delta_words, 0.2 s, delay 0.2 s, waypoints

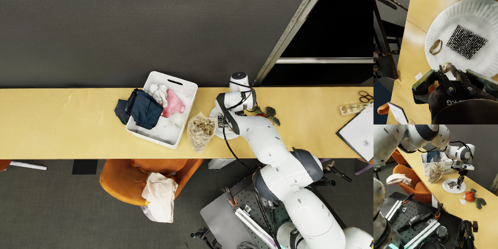R 297 1147 391, 17 94 -30, -48 35 81, 34. Camera 1182, -1 95 30, 100 1 0

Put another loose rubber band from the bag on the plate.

R right 0 tipaway 0 open 40
